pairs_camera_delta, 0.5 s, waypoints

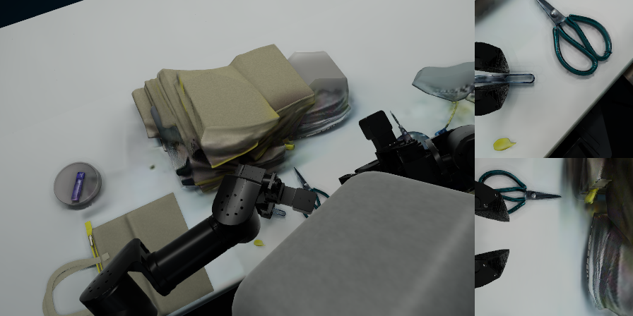R 304 47 783, -11 10 99, 90 -42 15, 40. L 97 147 844, 25 40 88, -34 89 -31, 13. Camera 860, 0 -34 -94

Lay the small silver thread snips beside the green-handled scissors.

R: position x=+0 y=+0 z=+0 grip=+1 | L: position x=-1 y=+0 z=+0 rotation rx=-0.3 ry=-0.6 rz=-0.1 grip=+20
